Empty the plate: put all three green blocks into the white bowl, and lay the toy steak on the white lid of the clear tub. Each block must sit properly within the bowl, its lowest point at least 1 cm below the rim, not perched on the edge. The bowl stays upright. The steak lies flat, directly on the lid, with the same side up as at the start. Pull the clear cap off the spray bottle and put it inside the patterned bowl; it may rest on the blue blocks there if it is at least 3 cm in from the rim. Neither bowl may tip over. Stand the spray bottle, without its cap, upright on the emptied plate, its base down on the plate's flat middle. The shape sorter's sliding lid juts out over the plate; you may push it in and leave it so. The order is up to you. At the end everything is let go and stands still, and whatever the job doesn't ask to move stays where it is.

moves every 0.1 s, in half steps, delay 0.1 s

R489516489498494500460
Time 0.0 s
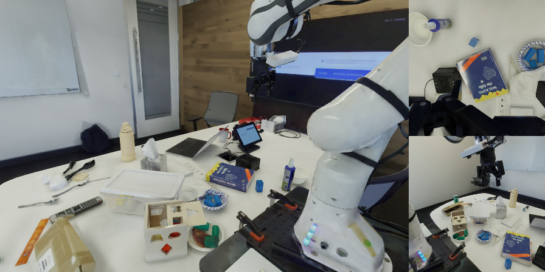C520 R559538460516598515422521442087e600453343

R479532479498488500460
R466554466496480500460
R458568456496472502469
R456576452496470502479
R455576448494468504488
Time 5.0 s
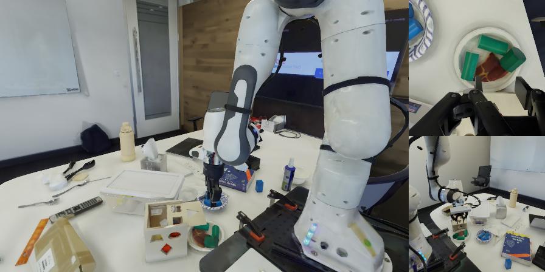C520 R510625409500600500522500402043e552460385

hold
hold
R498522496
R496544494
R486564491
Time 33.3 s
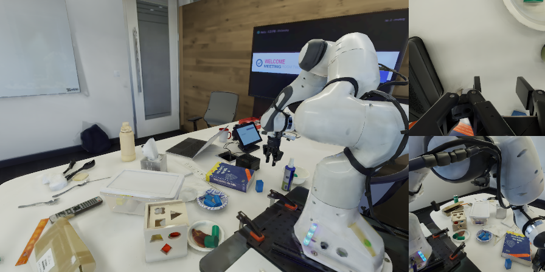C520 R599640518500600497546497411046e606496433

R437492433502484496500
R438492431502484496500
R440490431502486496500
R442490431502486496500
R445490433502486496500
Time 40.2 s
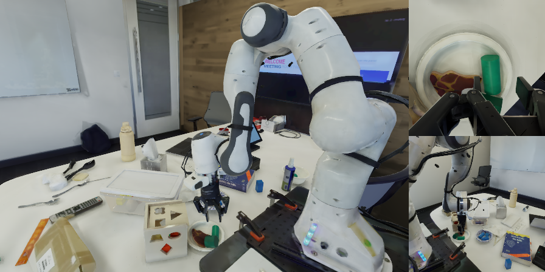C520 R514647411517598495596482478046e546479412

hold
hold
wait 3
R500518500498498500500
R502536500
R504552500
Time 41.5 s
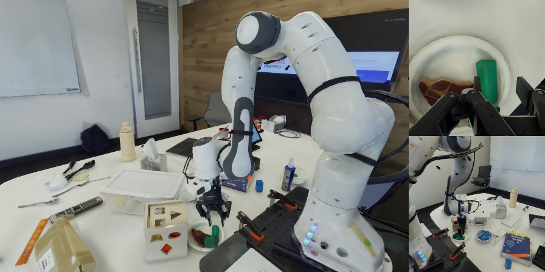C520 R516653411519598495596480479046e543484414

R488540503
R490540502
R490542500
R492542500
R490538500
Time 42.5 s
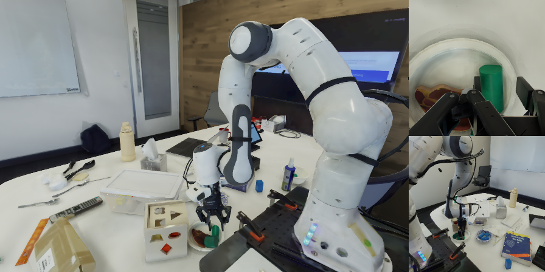C520 R516658411519598495596481479046e539489415

R492520500
R494516500
R496510500
hold
hold
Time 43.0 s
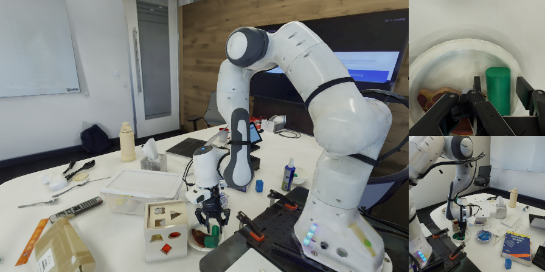C520 R515661411517598494596482479046e537492416

R500494502
R502494500
R502494500
R502494500
R502494500
R502494500
R502494500
R502494500
R502494500
R502494500
R504496498
R504498498
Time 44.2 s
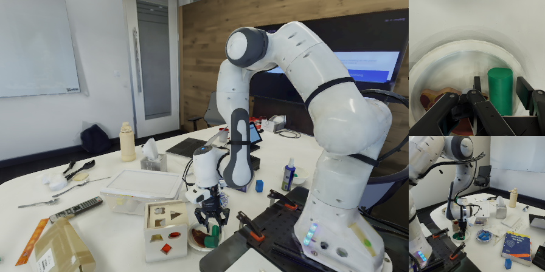C520 R515661411517598494596482479046e537492416

R504498498
hold
hold
hold
hold
R500502502500500500460
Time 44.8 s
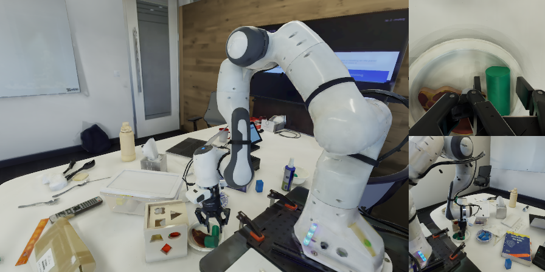C520 R515661411517598494596482479046e538491416

R500502502500500500460
R500502502500500500460
R500502502500500500466
R500502502500500500471
R500502502500500500471
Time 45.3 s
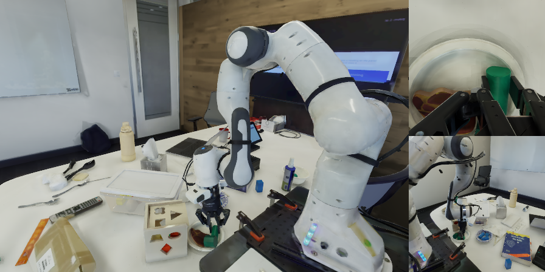C520 R515661411517598494596482479029e538491416

R500502502500500500471
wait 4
R498478504
R494454506
R492424508
R494402508
R507392516
R517390523
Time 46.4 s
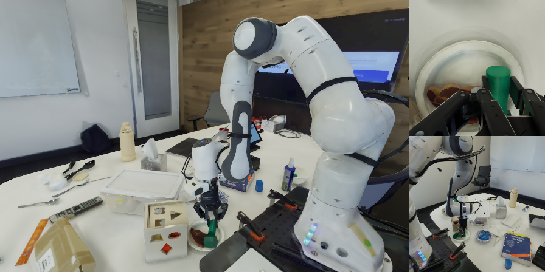C520 R513653413515599495596484477028e544485416

R538408536500502498490
R552426545500506498490
R567450553500510498490
R571470557498510500490
R569482557498512500490
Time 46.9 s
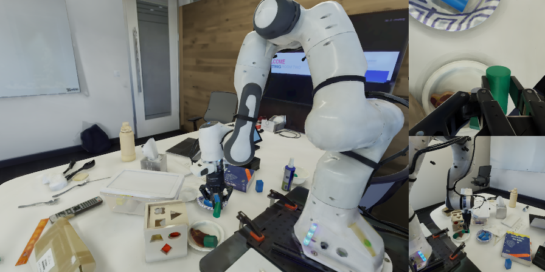C520 R520640425515599496595485472028e557474414

R567488559498512500490
R563492561498512502490
R559492563498510502490
R555492565498510504490
R554492569500510506490
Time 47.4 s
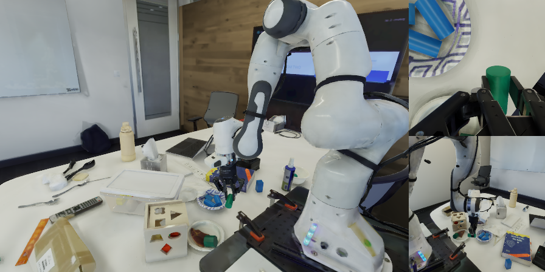C520 R533639436515599495592484464028e565472416

R552494572500512506490
R550494574500512506490
R548496574500512506490
R548496574500510506490
R548498574500510506490
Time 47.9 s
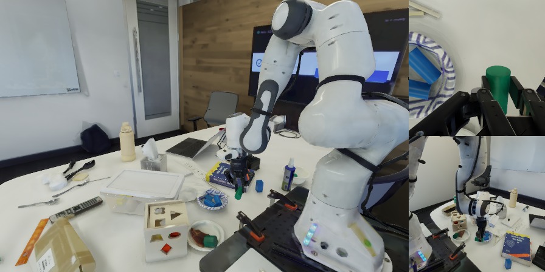C520 R546638451514599495588486455028e574472418

R550500574500510506490
R550502574500510506490
R550506574498512506490
R550510574498512506490
R550512574496512504490
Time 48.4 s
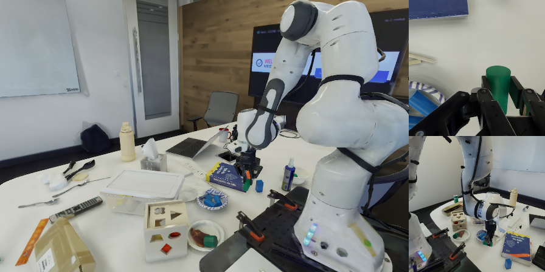C520 R557636463511599497585489448028e581473420

R548514574496510504490
R546514574496510504490
R544512574496510504490
R544512572496510506490
R544512572496510506490
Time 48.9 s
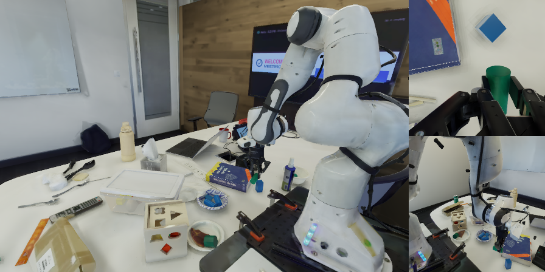C520 R571636478510599498579491440028e589476423

R544514574496510506490
R542514574494512506490
R540514574494512506490
R540516576494512506490
R540516576496510508490
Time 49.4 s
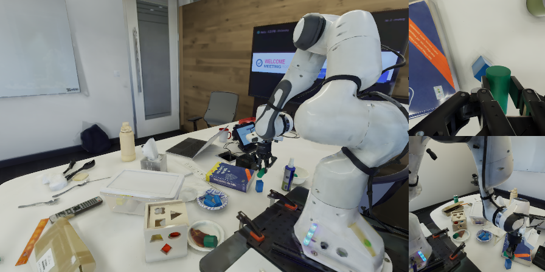C520 R584635492509600498573492433028e596480425

R540516576496510508490
R538518576496510508490
R538518576496512508490
R536518576496512508490
R538518576495512510490
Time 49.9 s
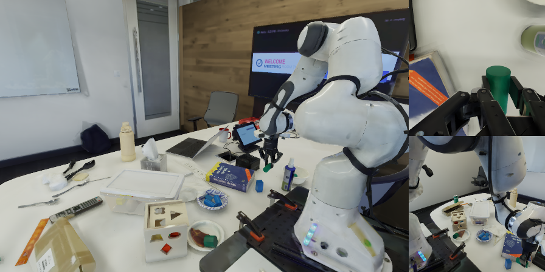C520 R596635505508600499567494426028e602485428

R540518576495512510490
R544520572497512510490
R546520570497514510490
R549522562497514512490
R553522555497514512490
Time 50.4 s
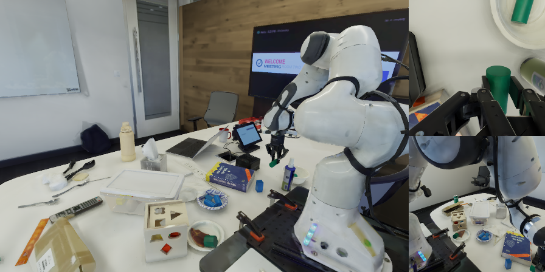C520 R608635517508600499560495420028e606491430

R558524545499512512490
R562524533499512512490
R565524515497510512490
R564524499497510512490
R563524487497510512490
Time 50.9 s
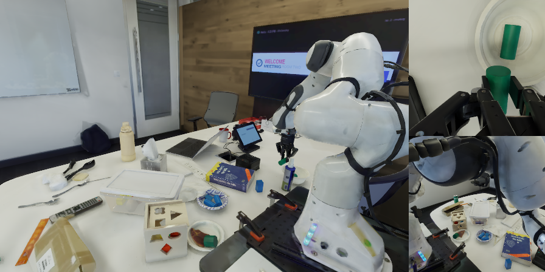C520 R625635523506600500552497415028e613496431

R559524481499510512490
R533522484499508512490
R525526489498506510490
R518528491500504510490
R514530493500504510490
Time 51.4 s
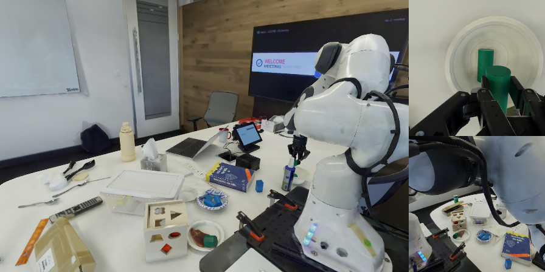C520 R639637519505600499546497411028e620498429

R512528497500504510490
R508530500502502510490
R504530504502502510490
R498530504502500508490
R496530506502500508490
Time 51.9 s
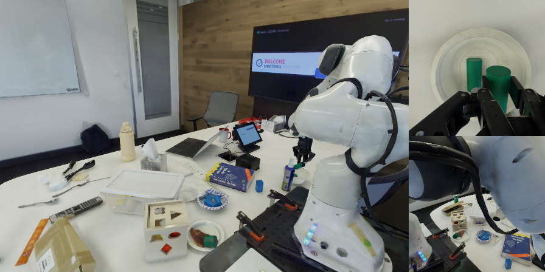C520 R645639516503600498542497409028e623499428

R496528508502500508490
R496528508504500508490
R496528508504500508490
R492526508504498508490
R487524511502498508490
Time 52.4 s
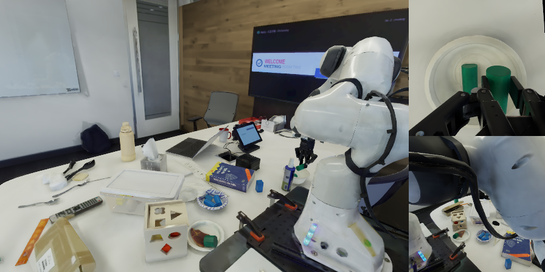C520 R648640515503600498541497409028e624500427

R483520513502498508490
R481518513502498508490
R481518513502496508490
R479518511502496508490
R481518511502498506490
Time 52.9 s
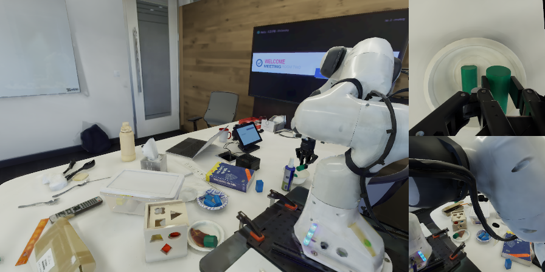C520 R648641515502600499541498409028e624501428

R485514511
R490508508
R496502504
hold
R502496498
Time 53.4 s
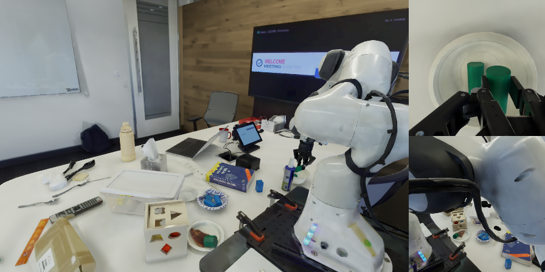C520 R645643517500600500542500409028e624503429

R502496498
R502496496
R502496496
R502496496
R502496496
R502496496
R502496496
R502496496
R502496496
R502498496
R500498496
R498498496
R498500496
R498500496
R498520496
R498536496
R500546498
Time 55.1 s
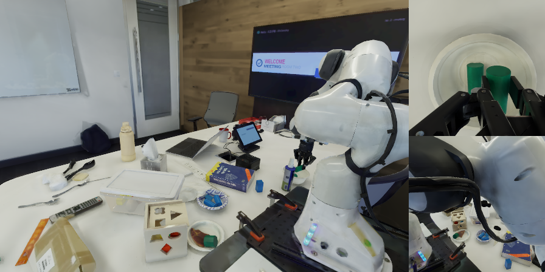C520 R646643516500600500541500409028e624503429

R500554502
R500554506
R501550512
R503542516
R505536520
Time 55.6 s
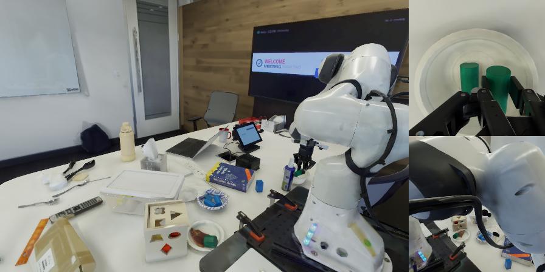C520 R645650513499600499541499409028e625506429

R505534520
R505536520
R505534520
R505530520
R505526520
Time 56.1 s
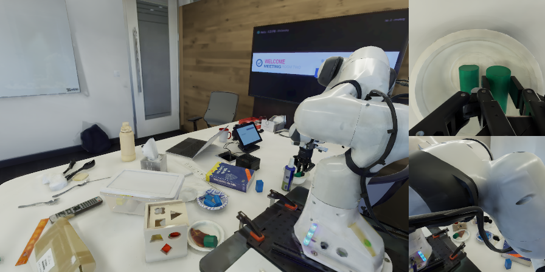C520 R645653513498600499541500409028e625509430

R507522520
R507520520502498498514
R505518518502498498512
R505514512502498498512
R504508506500498498506
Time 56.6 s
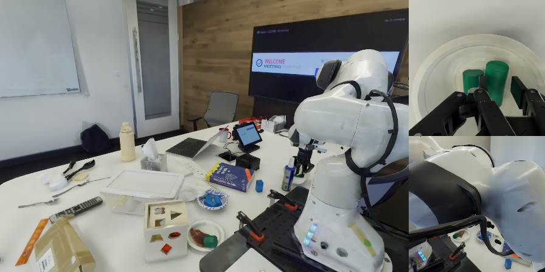C520 R645655516499600500541500409040e625511431

R504502502
hold
R500500494
R500500494
R498500494
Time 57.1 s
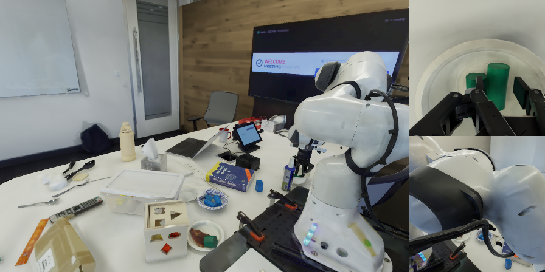C520 R646656517500600500542500409040e624512431

R498500494
R498500494
R498500494
R498500494
R498500494
R498500494
R498500494
R498500494
R498500494
R498500494
R498500496
R498500496
R496476496
R496452496
R486424501
R478400505
R452398510
R432406511
R413432514
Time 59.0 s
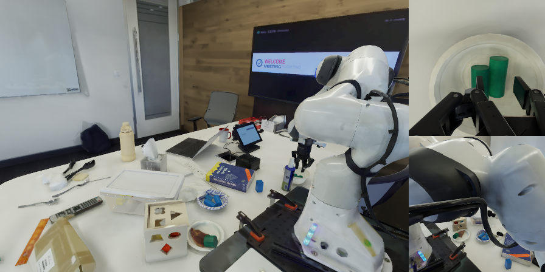C520 R644647518500600499543499410040e623507431

R401454515
R399470519
R399476521
R403478517
R405476515
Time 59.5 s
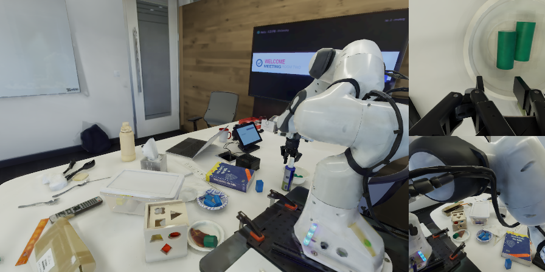C520 R625642523500600499543499410040e615502433

R404476503
R404474493
R407474479502508500513
R408472469504512498513
R416472458506516496511
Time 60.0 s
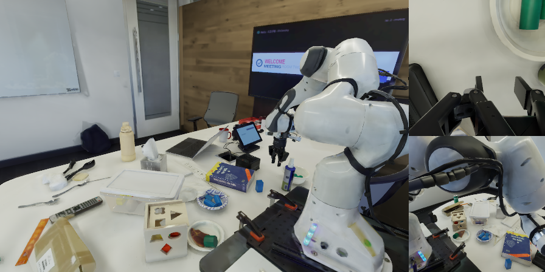C520 R607642522500600497542497409052e608500434

R421472448508518494500
R431474437508518492500
R436472431510518492500
R442472427510518492500
R444470423510518494500
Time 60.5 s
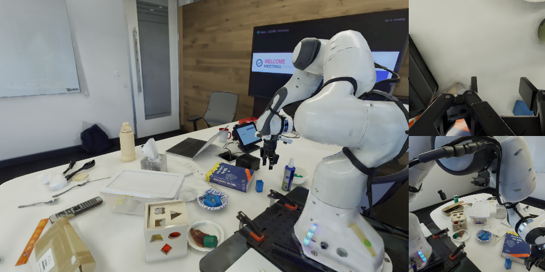C520 R594643512503600496534496406053e600494433

R446470423508516494500
R446468423508516494500
R446468423510516494500
R444470425510518494500
R442470423510518496500
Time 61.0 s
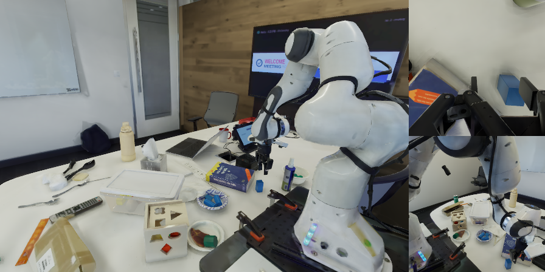C520 R584643497508600496525494403053e591486431

R440470425510516496500
R442470427510516496500
R442470427510516496500
R440470427510516498500
R440472429510516498500
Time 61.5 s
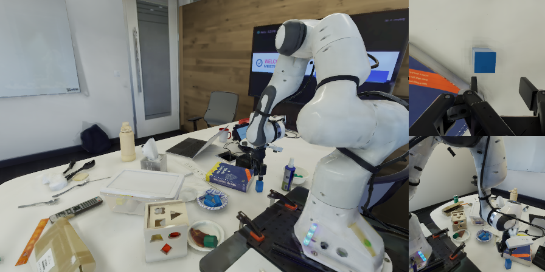C520 R573642482512599495517493402053e581481427

R440472429510516498500
R440472429510518498500
R438472431510518498500
R436472431510516498500
R436472431510516500500
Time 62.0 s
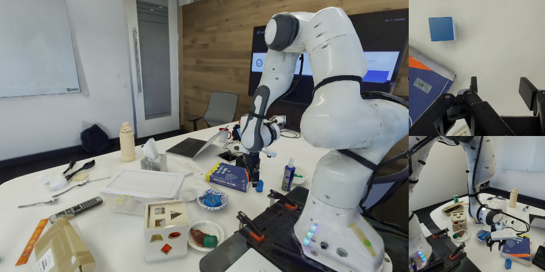C520 R563642467516599495508494400053e570477422

R436474431510516500500
R438474431510516500500
R439474433510516500500
R437474433510516500500
R435476433510516502500
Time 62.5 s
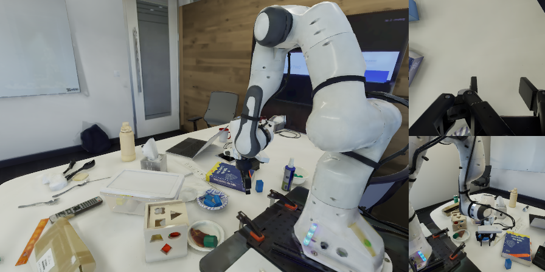C520 R553642453520598495499495400053e559475416

R435476433508518502500
R434476431508518502500
R434476431508518502500
R433476431508518502500
R432478429506520502500
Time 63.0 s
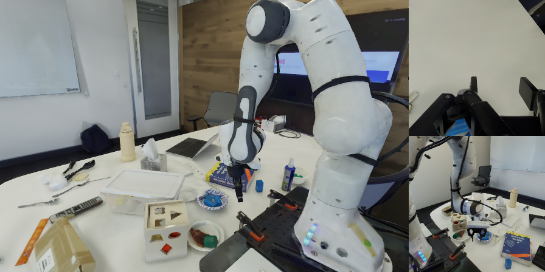C520 R541642437524597495491497400053e549473408

R432478429506520502500
R432478429504520500500
R432478427504520500500
R432478425504520498500
R434476423504520498500
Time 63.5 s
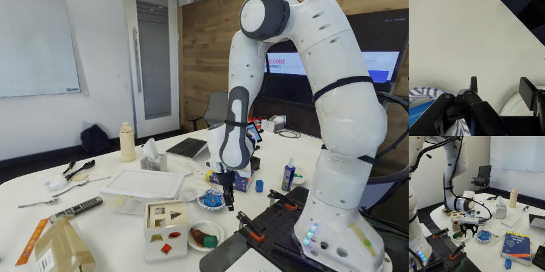C520 R531642423526597495482499402053e542473401

R434476423502520498500
R434476423502520498500
R434480425502520498500
R434484429502520498500
R445486451502516500500
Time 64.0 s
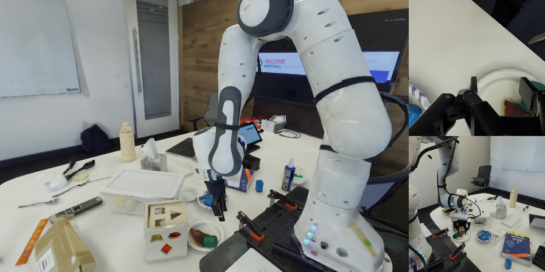C520 R521642408528596493473501404053e538472394

R450492458502516500500
R454496464502514500500
R456500466502514498500
R458504470502512498500
R461506472502512500500
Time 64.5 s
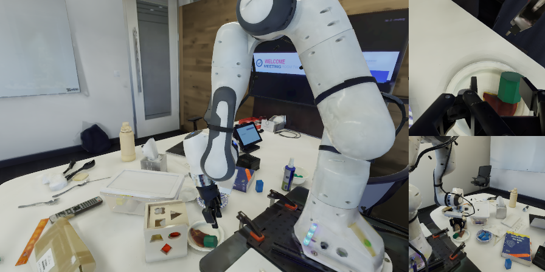C520 R516642401529595492469502405053e535473391

R463506478500510500500
R467506480500510500500
R467504484500510500500
R469504484500510500500
R469504484500510500500
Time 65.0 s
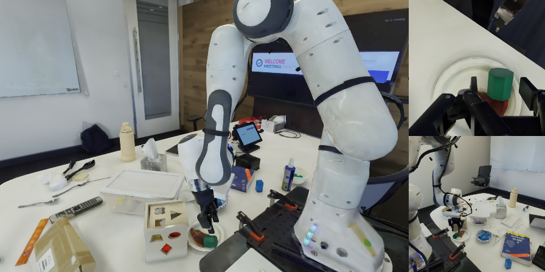C520 R513644398530595492466503406053e532474389

R471502483500508500500
R473500489500508502500
R476498493500508502500
R478496495500506502500
R480494497500506502500
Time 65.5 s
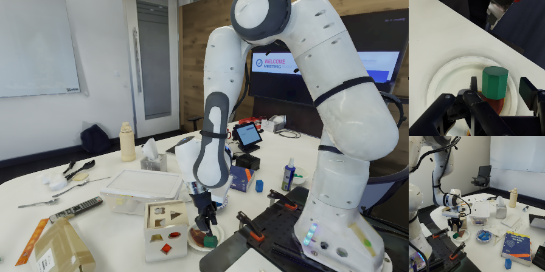C520 R512645396531595491465503406053e531476389

R480494497500506502500
R480494495500506502500
R482494497
R488496497
R496496498
hold
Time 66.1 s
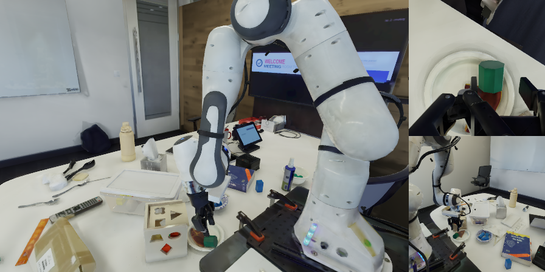C520 R509645395529595491463502407053e531476389

hold
hold
hold
hold
hold
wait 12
